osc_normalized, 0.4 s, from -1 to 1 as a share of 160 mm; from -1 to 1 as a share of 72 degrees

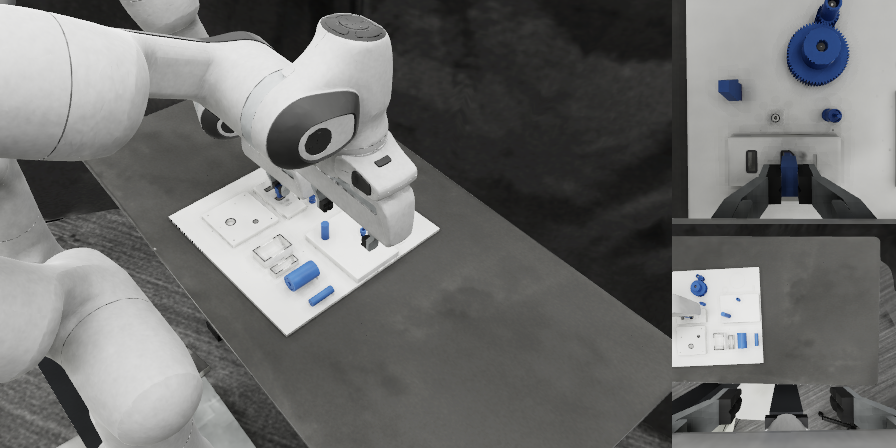R 330 -251 309, -1 1 -100, -1 -100 -1, 78. L 469 112 44, 0 0 -100, 3 -100 0, 11. Camera -78 -716 922, 45 54 -71, 76 -64 0

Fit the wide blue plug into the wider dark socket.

[0.000, 0.000, 0.000, 0.000, 0.000, 0.000, -1.00, -0.002, 0.000, -0.031, 0.000, 0.000, 0.000, 1.00]
